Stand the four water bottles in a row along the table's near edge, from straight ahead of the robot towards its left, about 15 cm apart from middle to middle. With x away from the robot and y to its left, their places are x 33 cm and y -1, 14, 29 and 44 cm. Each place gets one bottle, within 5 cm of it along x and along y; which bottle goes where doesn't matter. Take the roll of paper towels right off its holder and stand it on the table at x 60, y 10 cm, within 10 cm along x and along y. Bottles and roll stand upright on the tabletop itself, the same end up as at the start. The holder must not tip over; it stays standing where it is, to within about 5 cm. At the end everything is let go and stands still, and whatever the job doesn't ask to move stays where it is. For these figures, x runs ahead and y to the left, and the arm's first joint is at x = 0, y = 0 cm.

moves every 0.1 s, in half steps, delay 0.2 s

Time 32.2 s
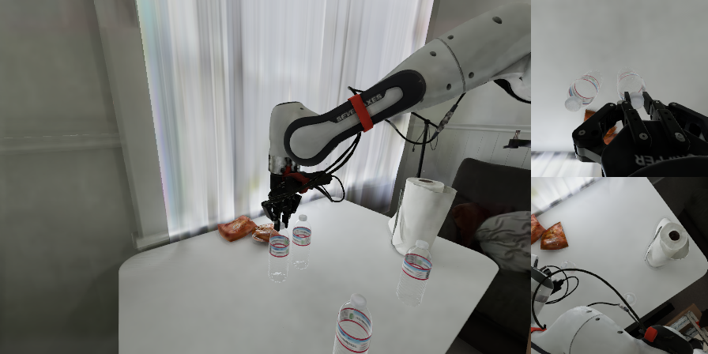C517 R512582393499600500419499441027e614479337

R504488492
R502502492
R498508494
R498510497
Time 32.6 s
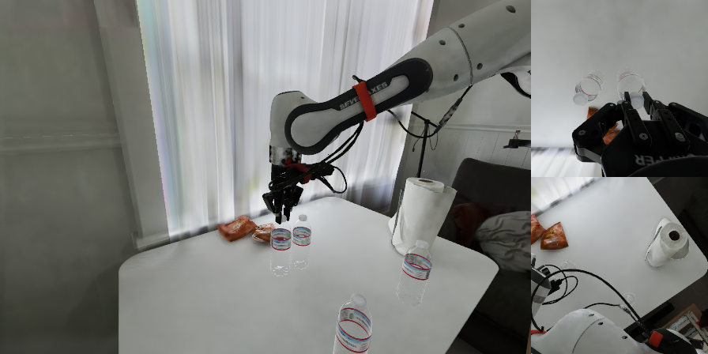C517 R513577392500600500419500442027e615478336

R497508499
R497508499
R498508501
R498506501
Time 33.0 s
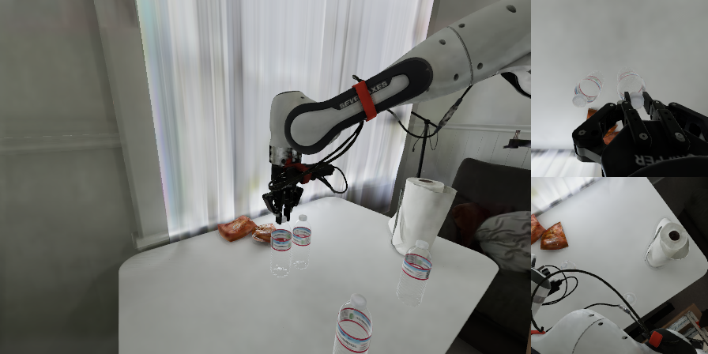C517 R513577392500600499419500442027e615478336

R497504502
hold
R497500502
R497498502
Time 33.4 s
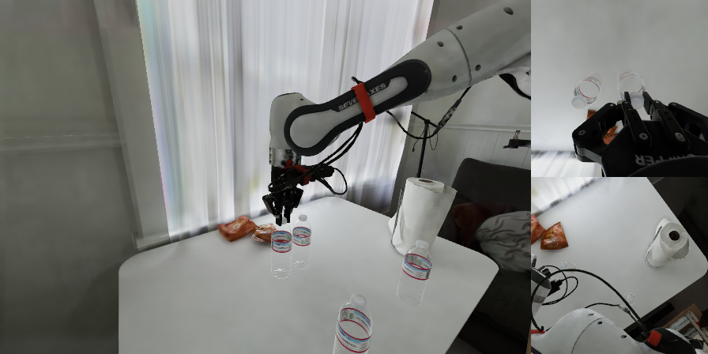C517 R513578392501600499419500442027e615478336

R497498502
R497498502
R497498502
R497498502
R497498502
R497498502
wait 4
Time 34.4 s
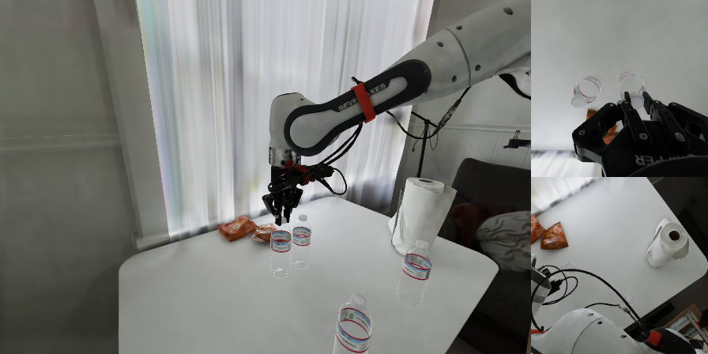C517 R513578392500600499419500442027e615478336

hold
R500500486
R501500473
R502500431
R506500393
R513500354
R522498331
R531494323
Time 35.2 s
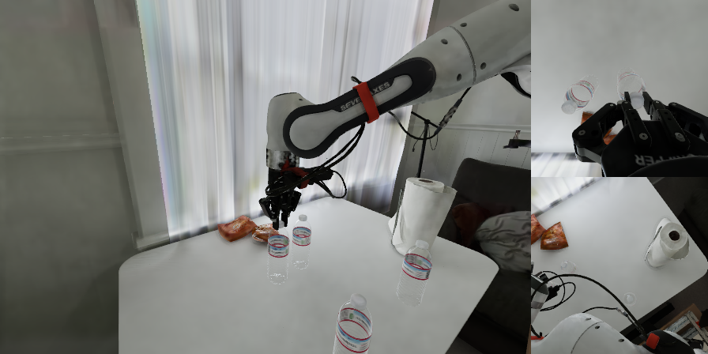C517 R510578384500600498419499442027e615477334

R538494326
R541494331
R542496335
R540498339
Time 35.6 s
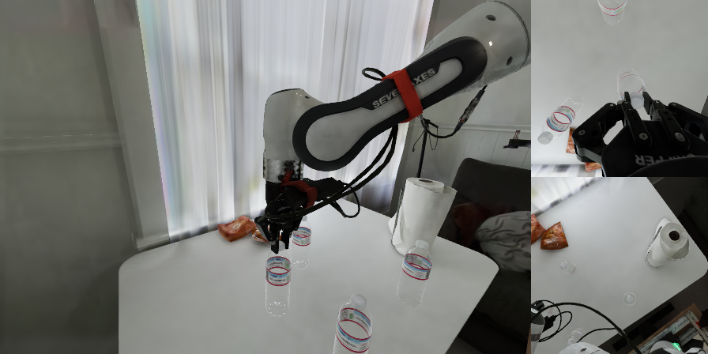C517 R509578357500600498419499441027e618472325

R538498340
R536498344
R533498348
R531500376
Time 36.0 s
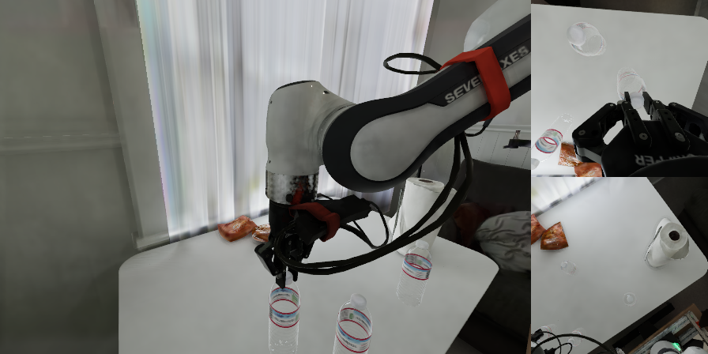C517 R511578331500600498419499441027e622469317

R528500402
R524518443
R523536473
R522548493
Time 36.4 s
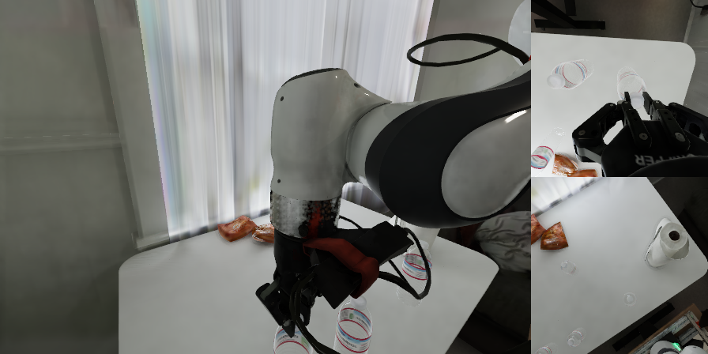C517 R512578311500600498419499441027e624468313

R518552502
R514546503
R511538505
R510526508
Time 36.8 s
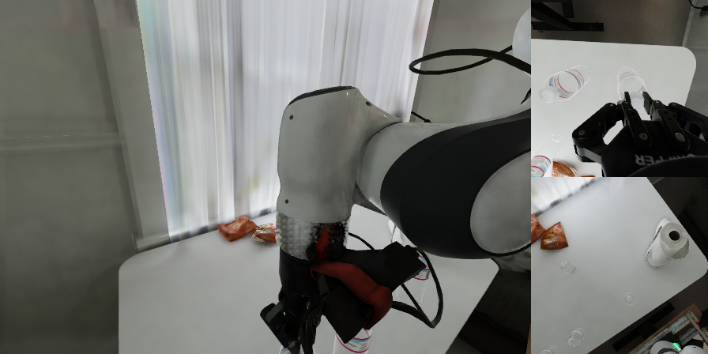C517 R514583308500600498419498442027e624468312

R508518509
R511514509506500498490
R511514509506500498490
R511514509506500498490
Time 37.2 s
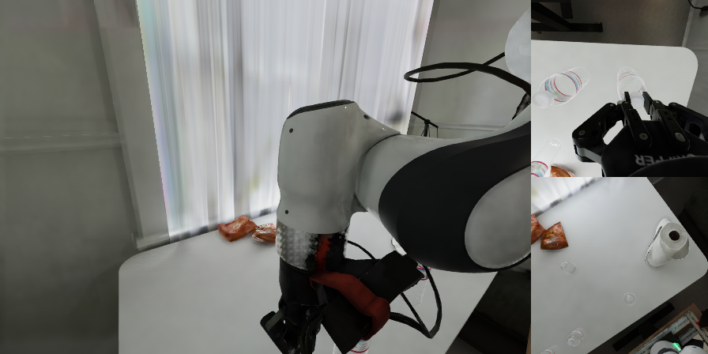C517 R514585308500600497419498442027e623468313

R511514509
R510514508504500499530
R512514507503500498530
R512514507502500499530
R509510503502500499523
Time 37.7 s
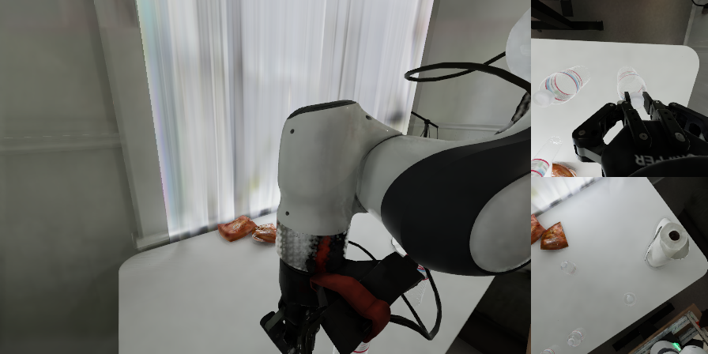C517 R514586308500600499419499442031e623468313

R504504499500500500514
R499498496
R497496495
R498496497
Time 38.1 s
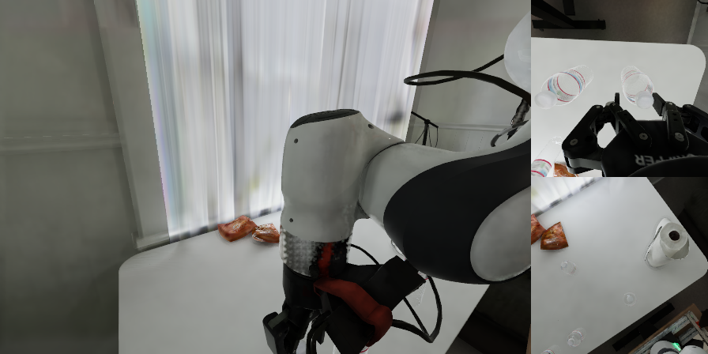C517 R515588309500600500419500442058e623468313

R499496498
R499496498
R499496498
R499496498
R499496498
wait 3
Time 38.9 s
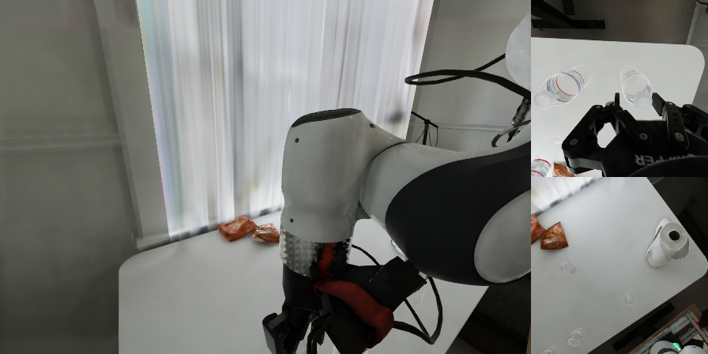C517 R515587309500600500419500442058e623468313

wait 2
R502486499
R502472499
R503444508
R507420517
R515422552
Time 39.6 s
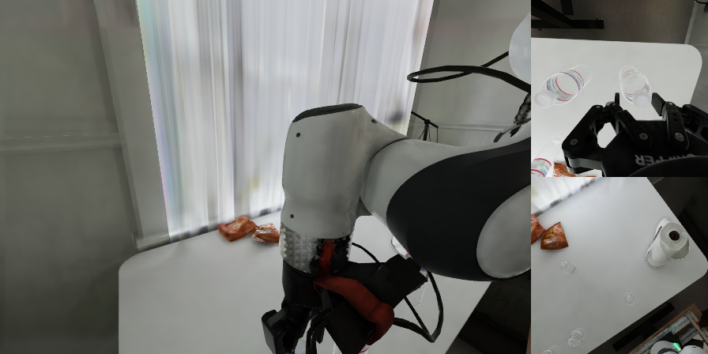C517 R514585309499600500418499443058e624468312

R522434584499496496500
R532464628498494494500
R538486658498494494500
R541502674498494494500
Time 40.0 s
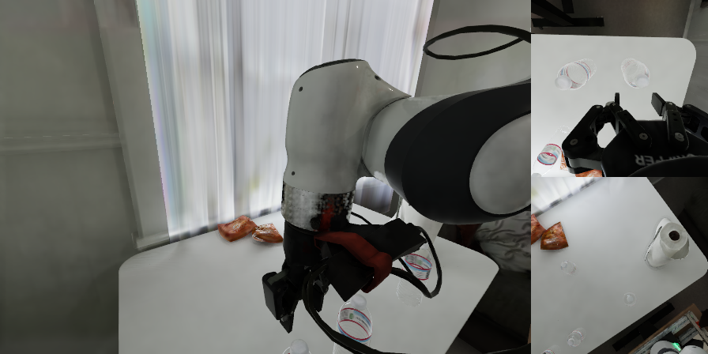C517 R514575316497600501417498444058e629466311

R542510679497494492500
R541514674496494493500
R536516670497494495500
R531516669497492495500
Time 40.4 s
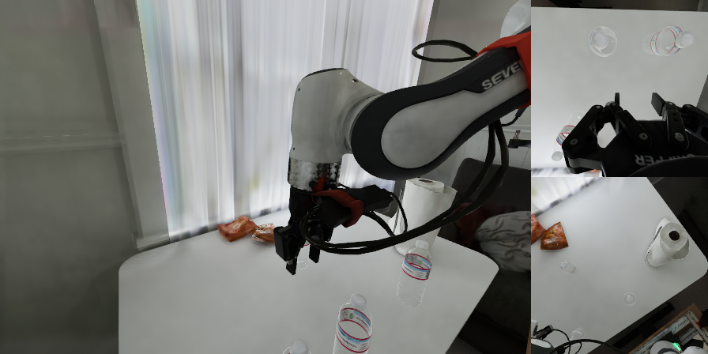C517 R520573343498600501417499444058e631466315

R525518671497492495500
R521520673495492496500
R520522679496492493500
R520522679496492493500
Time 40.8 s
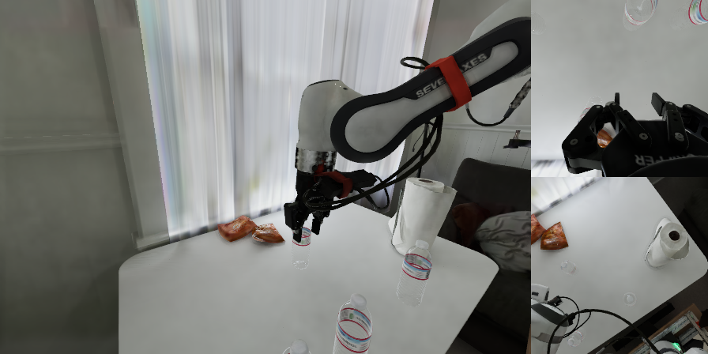C517 R525574366498600502417499444058e631466319

R519522677496492493500
R515520656496492493500
R511520632496492493500
R504518593494494494500
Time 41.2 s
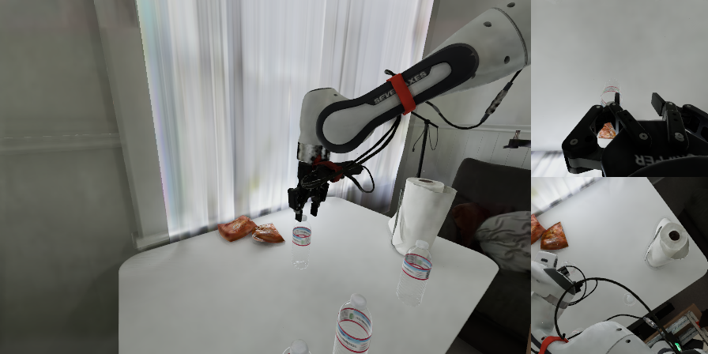C517 R530575393498600502417499444058e627469328

R499516563494494494500
R497514535495492496500
R496512519495492496500
R499510510495494496500
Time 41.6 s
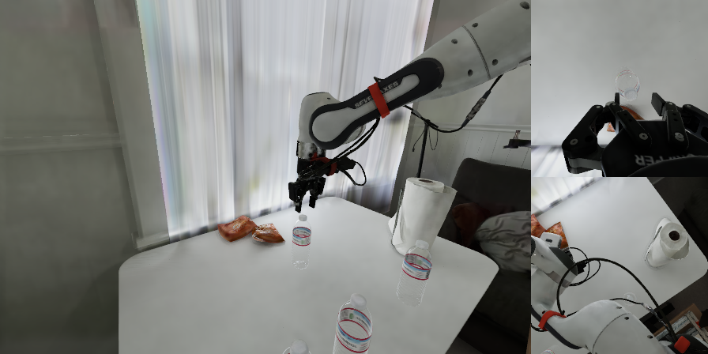C517 R532576410498600502417500444058e623474335

R501510509495494496500
R503510508495494496500
R503510508494494494500
R502510506495496496500
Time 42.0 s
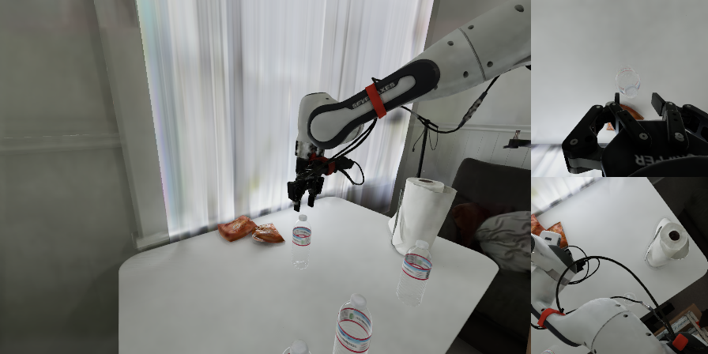C517 R532576411498600502417499444058e622474336

R499508506
R497506502
hold
R498498497
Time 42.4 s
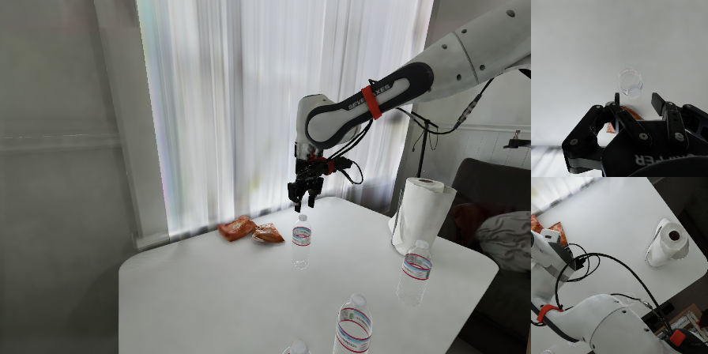C517 R532577412500600500418500442058e621475338

R499496496
R501496497
hold
R504498499
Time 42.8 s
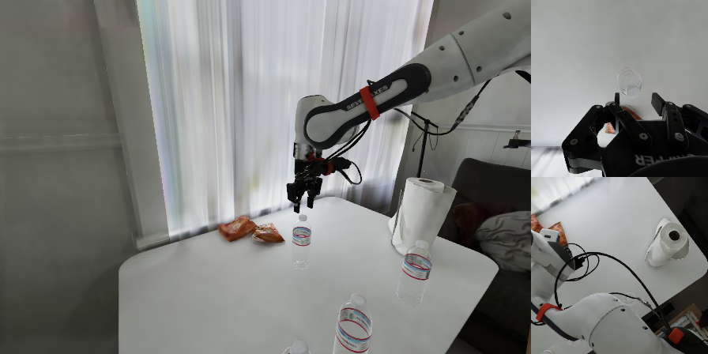C517 R532578412500600499419500442058e620476339

R504498499
R503498498
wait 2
R502508496
R502518496
R502540496
R501560497
R498560501
R493556504
R493538507
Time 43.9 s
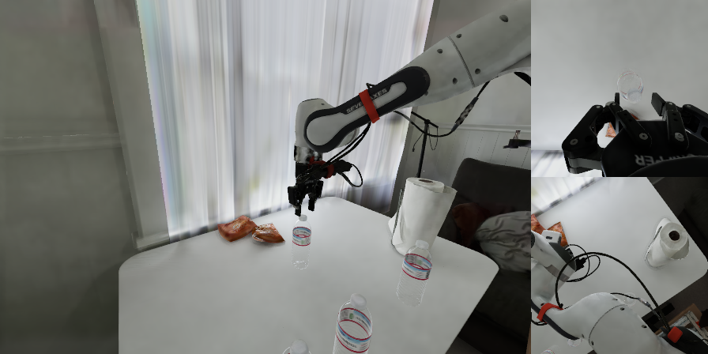C517 R533581411502600498419500442058e620476339

R493524507505500504500
R494514509505500504460
R494510509505500504460
R494510509505500504460
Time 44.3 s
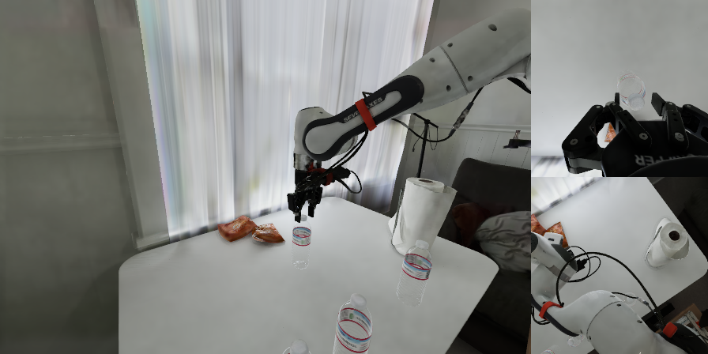C517 R533586411502600497419500442057e619477340

R494510509505500504460
R497512507504500502464
R499510503504500502472
R499510503503500501472
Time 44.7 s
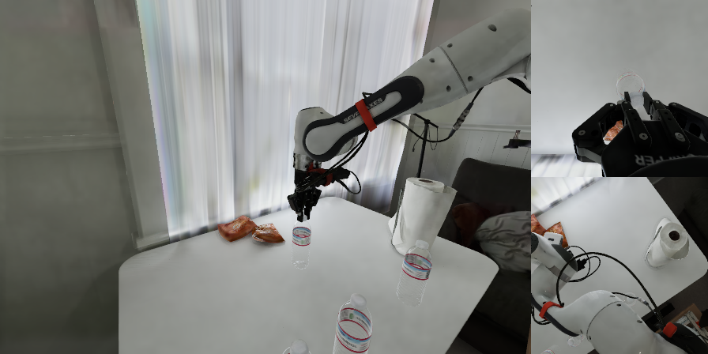C517 R532586411501600498419499442028e619477340

R501510502503500501472
R503510501
R503510501
R503510501
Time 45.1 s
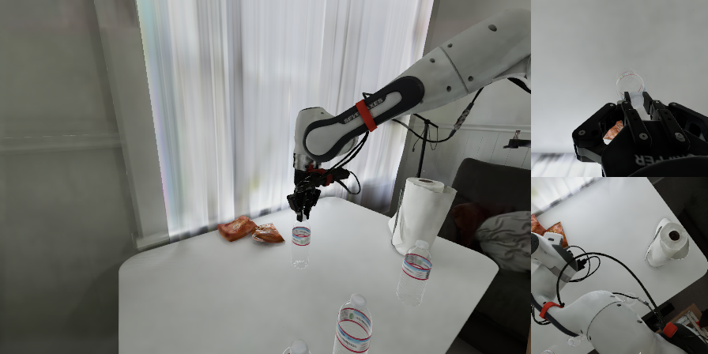C517 R532586412500600499419499442027e619477340

R503510501
R503500501
R503490501
R503468501
R503448501
R503442501
R503436501
R503438501
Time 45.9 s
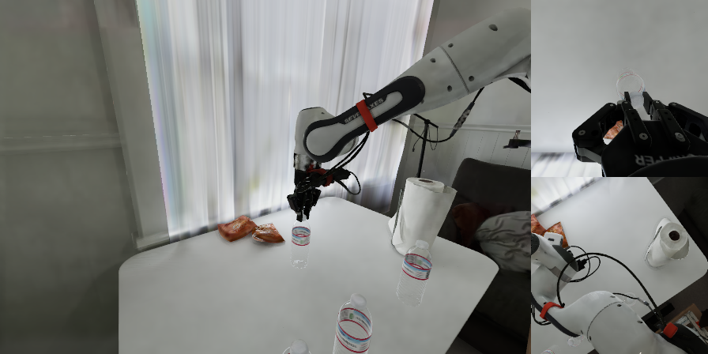C517 R531585412499600499419499442027e619477340

R504444499
R506450498
R506454498
R506456498
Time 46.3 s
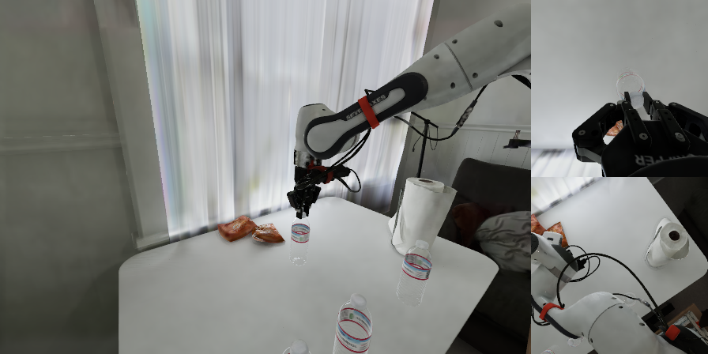C517 R531583412498600500419499442027e620477339

R506456498
R505460497
R507472496
R505488497
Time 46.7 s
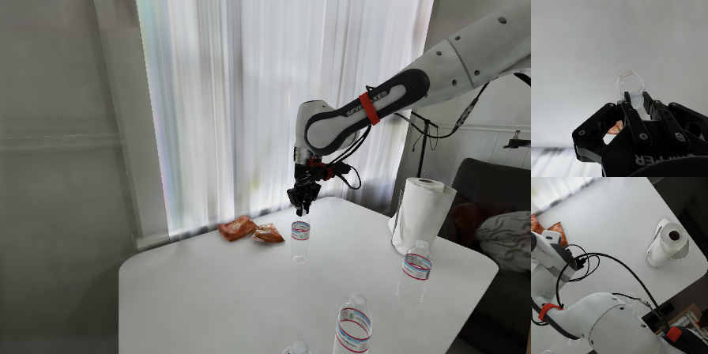C517 R531581412499600500419499442027e620476339

R502502496
R499508498
R497510499
R498510501
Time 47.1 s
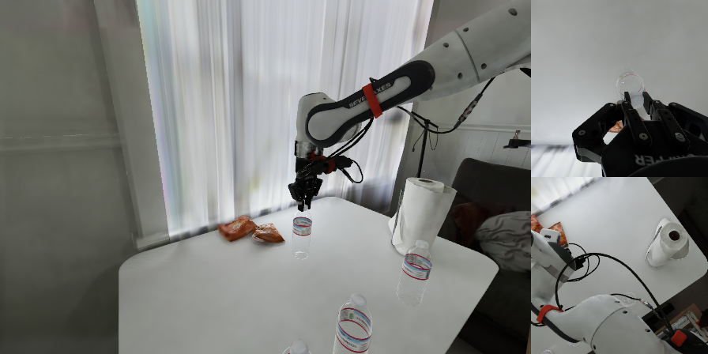C517 R532576412500600500419500442027e621475338

R498508501
R499508503
R499506503
R497502502
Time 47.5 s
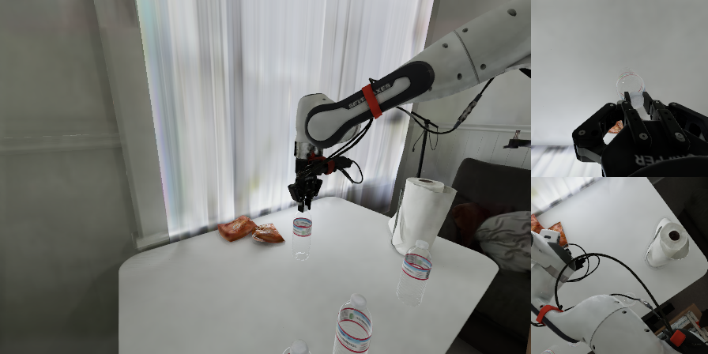C517 R532577411500600499419500442027e621475338

R497500502
R497498502
R497498502
R506498491
R514498478
R540498445
R566498411
R594494378
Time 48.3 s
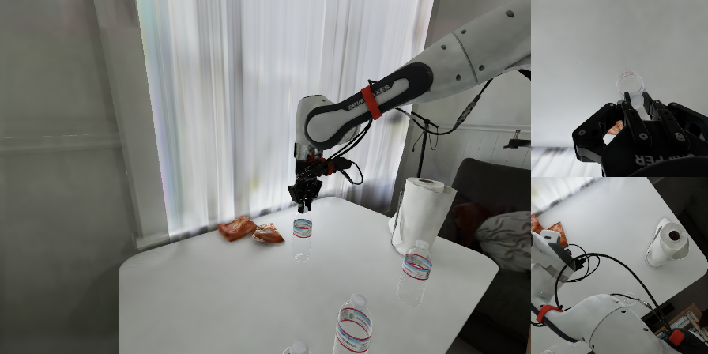C517 R532578411501600499419500441027e621475337

R612490354
R622488340
R627488334501504504490
R627490334502506506490
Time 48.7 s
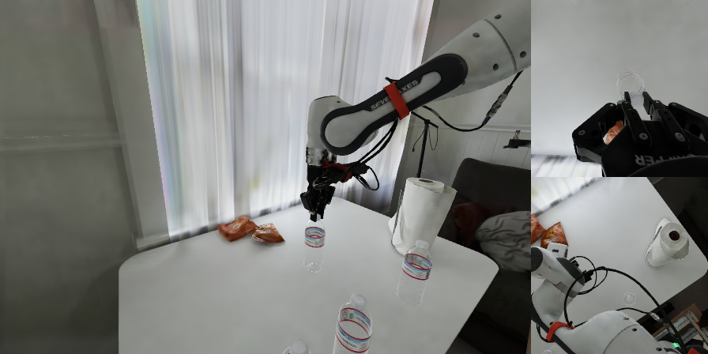C517 R542579397502600499420501440027e629469328

R627492336503506505490
R624494340504506507490
R622496344504506507490
R606496367506506508490
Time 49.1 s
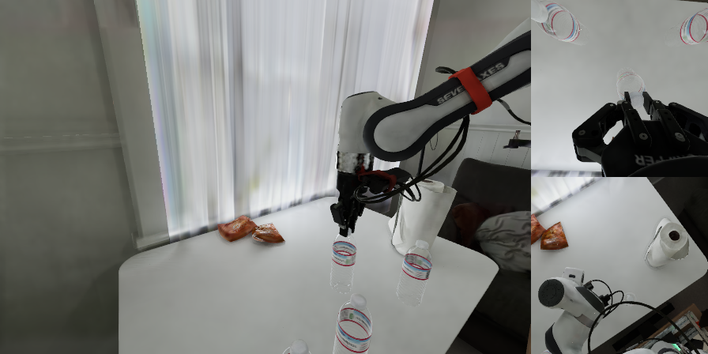C517 R558578376503600497420501440027e645463312

R590496390507506507490
R566514425506506506490
R546532450506506506490
R527546472503506505490
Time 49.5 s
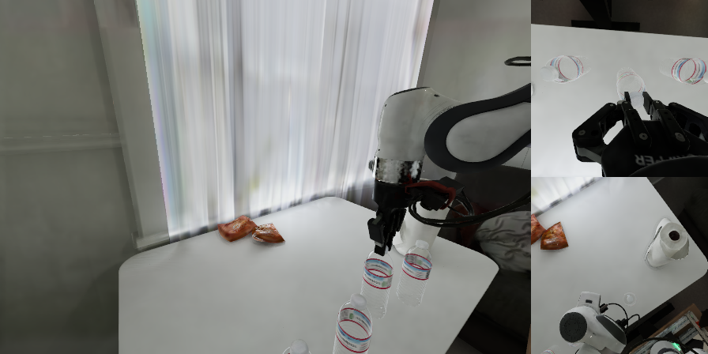C517 R571577357502600498420501440027e661463298

R514554486503506505490
R506546491502506503490
R503538493502506503490
R498526494
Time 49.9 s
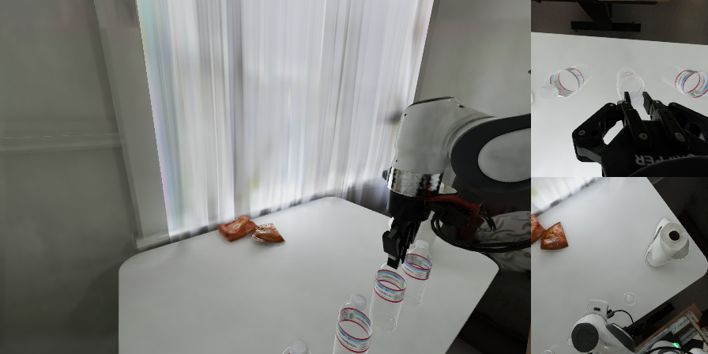C517 R576583353501600499420500440027e666465294

R497518495
R497512495
R498510494
R499510496
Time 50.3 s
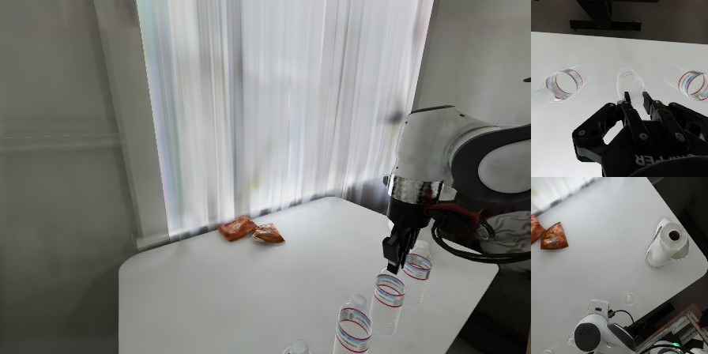C517 R576585353501600499420500440027e665464295

R499510496
R502510496500504500530
R505510497500502500530
R506510498500502500530
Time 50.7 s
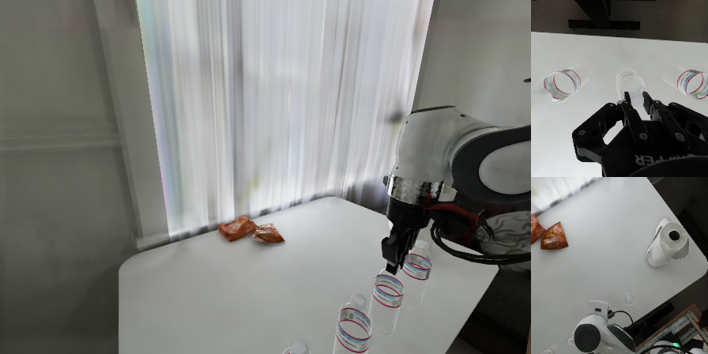C517 R575585353500600500419500441027e665464295

R509508499499502498523
R508506502499500498514
R506502501
hold
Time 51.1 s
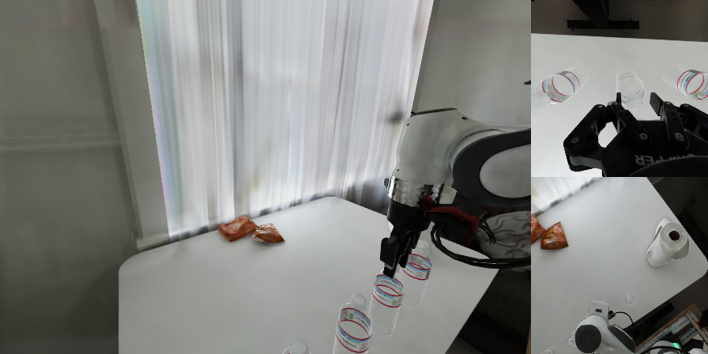C517 R575587352500600500419500442056e664464294

hold
hold
hold
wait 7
R500484500
